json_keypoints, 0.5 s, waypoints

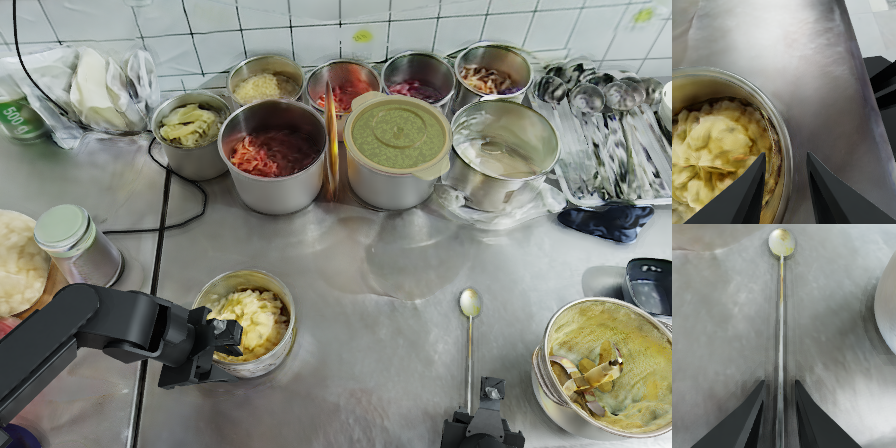R 273 -181 17, 67 -16 -72, -23 -97 0, 25. L 353 159 75, -8 -60 -80, -99 13 0, 35. Camera 106 28 790, 56 -4 -83, -7 -100 0
{"right": {"points": [192.7, -162.3, 103.5, 278.5, -159.7, 16.6, 268.3, -203.1, 16.8]}, "left": {"points": [363.1, 231.1, 170.0, 326.1, 162.6, 74.6, 380.5, 155.4, 74.5]}}

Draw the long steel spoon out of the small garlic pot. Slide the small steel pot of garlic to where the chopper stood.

{"right": {"points": [192.6, -162.2, 111.3, 278.8, -159.1, 24.7, 268.2, -204.2, 24.9]}, "left": {"points": [364.4, 228.7, 181.3, 326.5, 159.1, 86.9, 382.2, 151.2, 87.1]}}
